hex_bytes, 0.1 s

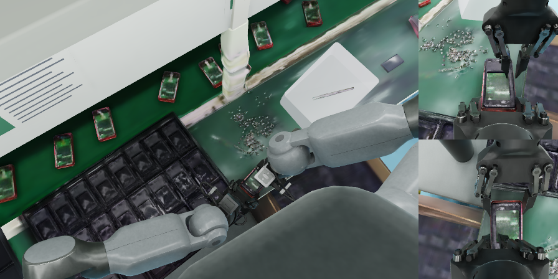R 178 1048 238, 0 100 0, -73 0 68, 17. L 131 1067 223, 47 71 52, 74 0 -67, 61. Camera 1080, 0 94 34, 100 0 0

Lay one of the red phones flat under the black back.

8048047AE800800800BD1800800800800800800C6B
